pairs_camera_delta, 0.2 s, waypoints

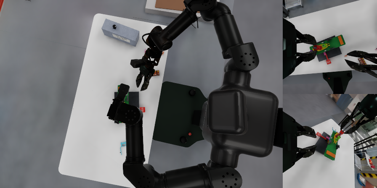R -9 -38 1082, -32 76 57, -54 -64 56, 34. L -119 94 999, -1 11 99, 95 32 -3, 24. Camera 1193, 1 -11 -99

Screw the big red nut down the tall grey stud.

R: position x=+0 y=+0 z=+0 grip=-1 | L: position x=+0 y=+2 z=+0 rotation rx=-0.7 ry=+2.3 rz=+21.4 grip=-24
